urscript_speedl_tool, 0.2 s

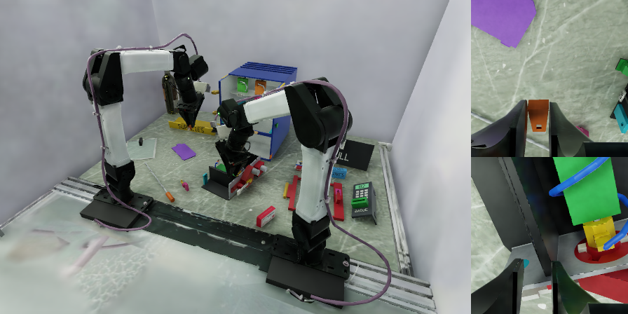R -15 541 682, -29 92 28, 80 7 59, 16. L -172 458 883, 11 96 27, 93 -1 -36, 13. Camera 627, 0 58 82, 100 0 0

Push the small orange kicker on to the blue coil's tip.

speedl(in_tool([0.008, 0.003, 0.003, -0.04, 0.20, 0.43]), a=5) # right
rq_move(213) # right
speedl(in_tool([-0.088, 0.063, -0.103, 0.00, -0.04, -0.03]), a=5) # left
rq_move(255) # left
